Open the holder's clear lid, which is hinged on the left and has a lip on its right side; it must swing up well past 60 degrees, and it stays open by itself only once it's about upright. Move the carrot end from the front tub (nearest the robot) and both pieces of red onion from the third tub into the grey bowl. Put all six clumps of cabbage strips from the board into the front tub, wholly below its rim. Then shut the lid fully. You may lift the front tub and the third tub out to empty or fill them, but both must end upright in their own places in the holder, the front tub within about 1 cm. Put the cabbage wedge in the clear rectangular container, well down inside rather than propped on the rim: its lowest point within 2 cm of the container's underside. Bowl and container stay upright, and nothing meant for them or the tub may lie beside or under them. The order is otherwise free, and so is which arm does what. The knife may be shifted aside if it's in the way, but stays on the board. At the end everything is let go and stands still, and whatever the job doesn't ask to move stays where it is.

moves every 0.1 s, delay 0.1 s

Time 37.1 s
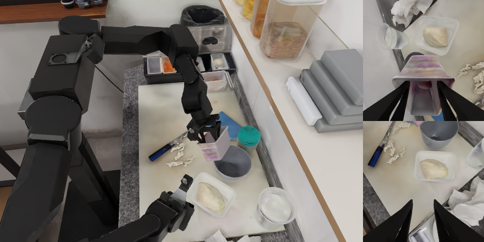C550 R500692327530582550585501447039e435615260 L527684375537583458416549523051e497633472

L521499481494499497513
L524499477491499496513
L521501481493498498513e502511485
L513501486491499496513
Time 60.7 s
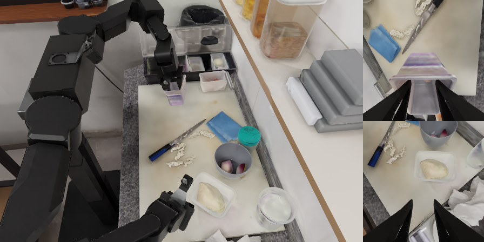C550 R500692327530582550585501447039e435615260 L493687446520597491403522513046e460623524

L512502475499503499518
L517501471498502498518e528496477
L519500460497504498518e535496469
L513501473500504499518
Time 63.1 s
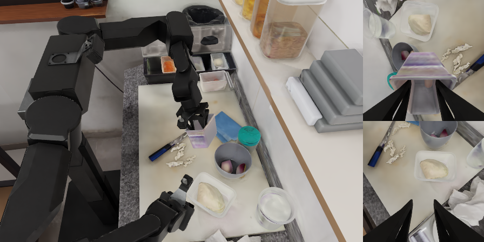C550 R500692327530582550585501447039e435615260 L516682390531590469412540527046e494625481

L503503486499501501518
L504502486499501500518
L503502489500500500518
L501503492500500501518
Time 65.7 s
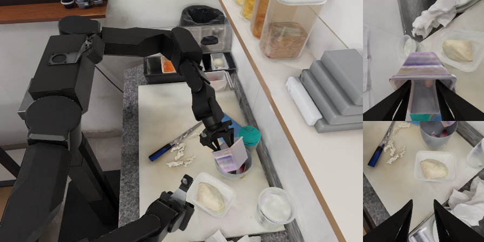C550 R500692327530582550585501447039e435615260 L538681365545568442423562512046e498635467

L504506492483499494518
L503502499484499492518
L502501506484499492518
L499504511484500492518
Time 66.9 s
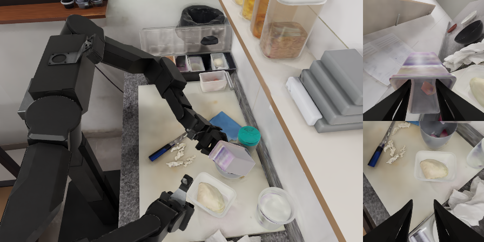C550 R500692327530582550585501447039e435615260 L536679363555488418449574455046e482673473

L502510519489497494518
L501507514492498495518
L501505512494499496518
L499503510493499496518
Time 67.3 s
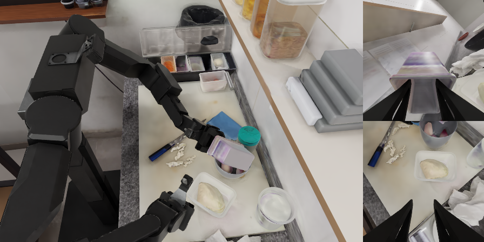C550 R500692327530582550585501447039e435615260 L536681369555469422457569442046e476681473

L498503508493499496518
L497504506493500497518
L498502503495500498518
L501501502498499499518
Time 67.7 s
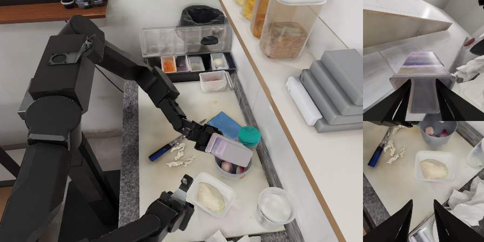C550 R500692327530582550585501447039e435615260 L534682372553459426461565435046e473685472

L501500501499500500518
L500499500500500500518
L500499500500500500518
L499499500500500500518
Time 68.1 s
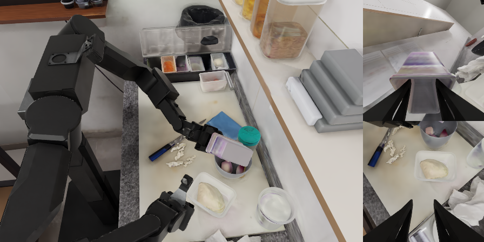C550 R500692327530582550585501447039e435615260 L535683372554458427461565434046e472686472

L499499499500500500518
L499499499500500500518
L499499499500501500518
L499499499500501500518
L500499500500500499518
L500499500500500499518
L500499500500500500518
L501494497507500504518
L502491495515500508518
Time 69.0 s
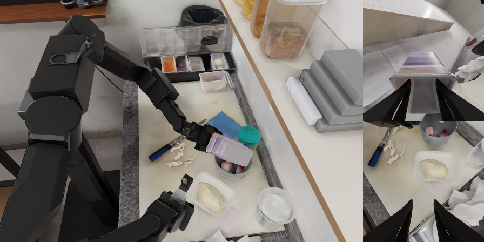C550 R500692327530582550585501447039e435615260 L536684372556461427460565435046e473684472

L498477497516503505518
L500477503516502505518
L500482501517501506518
L499481497517501506518
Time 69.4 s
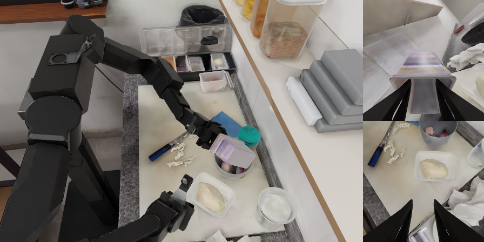C550 R500692327530582550585501447039e435615260 L537679369559488420451573452046e479674477

L497481500516501507518
L495484505516501507518
L488495519517501507518
L483502529517501507518
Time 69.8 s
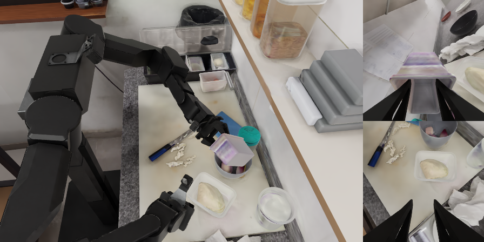C550 R500692327530582550585501447039e435615260 L536675367557515420440575472046e486662481

L479506536517501507518e492480534
L478506536516501507518e491482531
L485500523508501504518
L488496524509501503518
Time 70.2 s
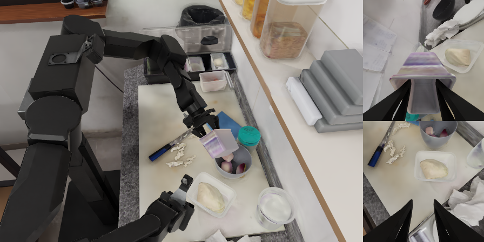C550 R500692327530582550585501447039e435615260 L528679378552541425430571490046e485654490

L483505530514500506518
L487501528510500503518
L485505528510500504518
L480510530513500506518
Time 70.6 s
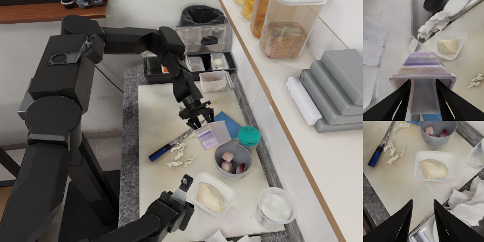C550 R500692327530582550585501447039e435615260 L523680387548555432425567501046e483647496

L482506528511501505518
L483506530513500505518
L480509532517500507518e494485513
L486504522510501503518e494491510
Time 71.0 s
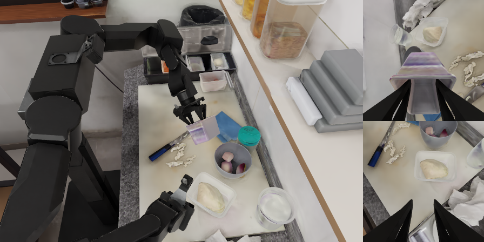C550 R500692327530582550585501447039e435615260 L515685397541572444419557514046e482642500

L489503522509500503518
L483509530516500506518
L479509535518501506518
L478510534517501507518
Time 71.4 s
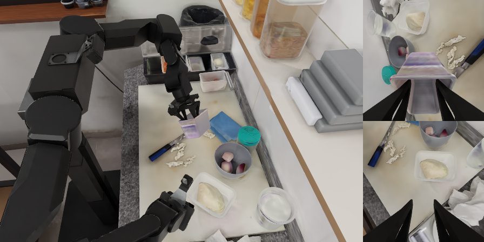C550 R500692327530582550585501447039e435615260 L508688406534585459415546525046e482637502

L486507524511500504518
L486507523511500504518
L480510530515500507518
L486507524511500504518
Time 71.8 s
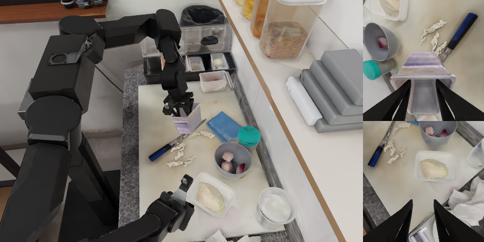C550 R500692327530582550585501447039e435615260 L501692415525594476412532534046e482633503

L486507525511500504518
L480509531515500506518
L484507525511500504518
L484507525511500505518
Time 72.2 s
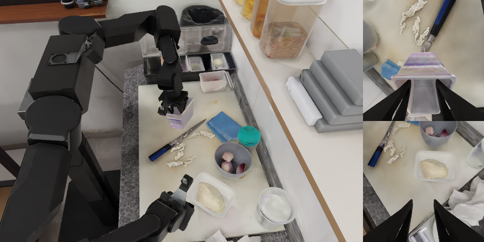C550 R500692327530582550585501447039e435615260 L495695423518598492410520540046e482629502

L479510531515500507518e503475497
L485507524511500505518e504470495
L488513520509501503518
L487522517509501504518
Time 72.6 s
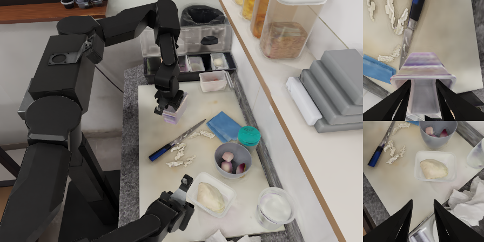C550 R500692327530582550585501447039e435615260 L489698433511599508409507541046e484622501

L485523514508501505517e507497489
L492521505503501503518e508496488
L502517503502502499517
L502517502501499500517
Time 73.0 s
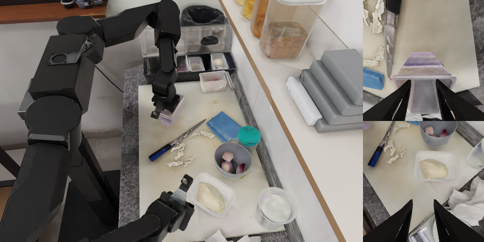C550 R500692327530582550585501447039e435615260 L485706436507599515410500544046e486623498

L501515503501498500517
L500513502501499500517
L501512502501499500517
L501512502501499501517
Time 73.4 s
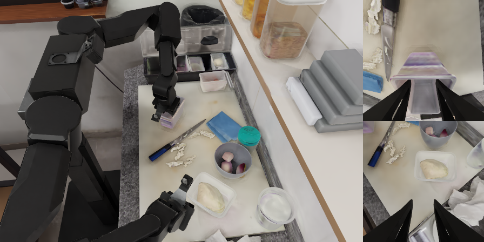C550 R500692327530582550585501447039e435615260 L485711436508599515410501543046e486625497

L501511502501499501517
L502508502501499500517
L501509502501500500517
L501510502501500500517
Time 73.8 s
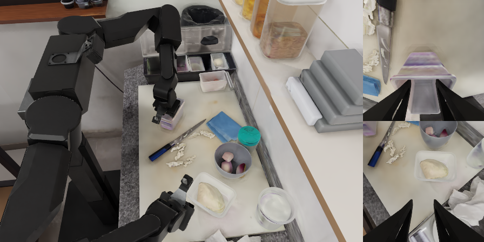C550 R500692327530582550585501447039e435615260 L485713436508599515410500543046e486627497

L501509502501499500517
L501506502501499500517
L501504502500499500472
L501503502500499500472
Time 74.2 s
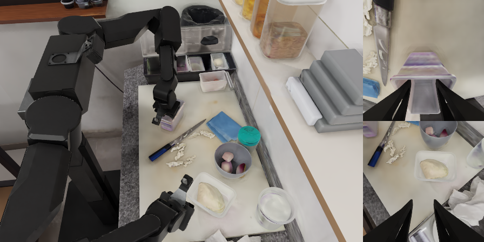C550 R500692327530582550585501447039e435615260 L485715436508599515410500543043e486629496

L501503503501499500480
L501503503
L501502503
L500500500
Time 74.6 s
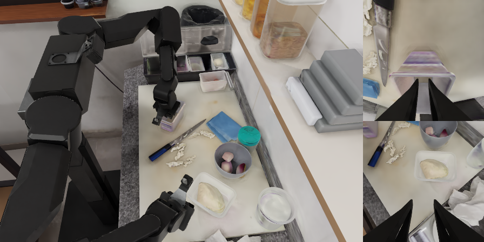C550 R500692327530582550585501447039e435615260 L485716436508599515410500543018e486629496

L500500500
hold
hold
R496504512495498500500 L500485500
R493509523490497501500 L500470500
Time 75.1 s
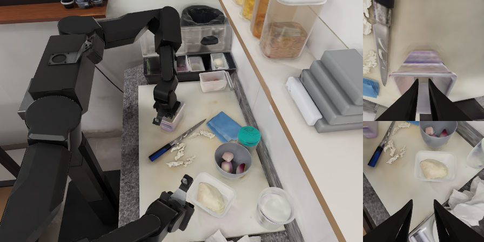C550 R501693327531583547584499446039e436615260 L485715436507599516409499542018e486628496

R486511539491493502500 L504459499
R486508530495493502500 L501470497498502498500
R486508528494494502500 L498475508
R489511526488497501500 L495473520499499500500e483470520
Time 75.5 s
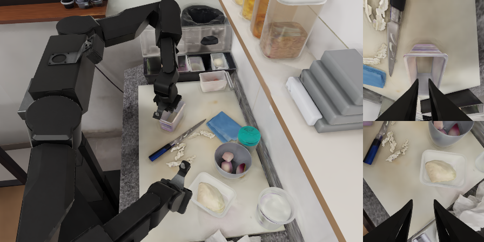C550 R499696336528588537586494450039e446618262 L486705436507598517410499543018e486620497

R484512538491493502500 L499468524499497498500e479465523
R482509540492492502505 L500478531500497498500
R485510529490495502505 L493492535499497501500
R486509533490493502500 L493495541500495501500
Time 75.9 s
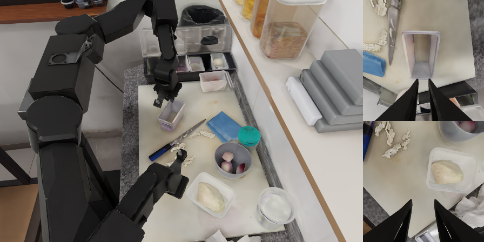C550 R496700346526594522588486454042e460624267 L486697445507598516408500540018e479611505

R488506524495494502500 L497494526500496500500
R489505523495495502500e525520518 L498494524499497499500
R491507517489498502500e529523524 L497494531499497500500
R490508534492494501500 L498493543500494499500
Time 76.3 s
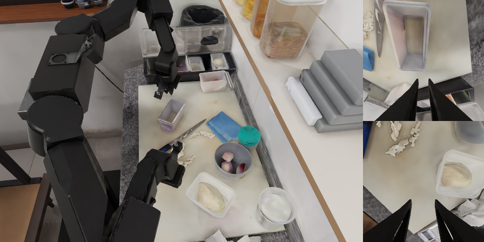C550 R492704353522597509590483459043e473631275 L485696456505599516407499537018e471610514

R493502526496495500500 L500495529500495498500e471503523
R489505521501501502500 L501495526500495499500e474505520
R490507522504507501500 L502495530499495499500
R486509535506504501500e524523534 L502494541499492499500
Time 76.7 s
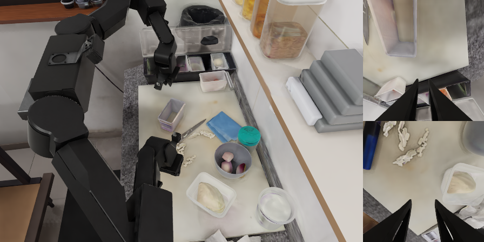C550 R491705363523597505589481459043e484638286 L484694468504599517406498534018e460610522

R488505525504501501500e519510526 L503495528500494498500
R491503520504502500506 L506493527500494497500
R495500523506507498506 L503493531500496499500
R489503533508506500500 L504492543500493498500
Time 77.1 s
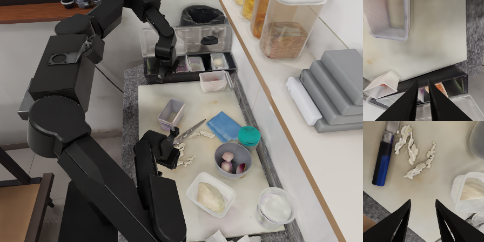C550 R488708372524597509585484450047e491645296 L484694479502599516405497530018e451610528

R487504524506502502500 L504494530500494497500e472505513
R492501519506504501500e510508522 L504493528500493497500e474506511
R496499521507509499500e512508527 L501495530499495499500
R488500530507505500500 L500495542500493499500
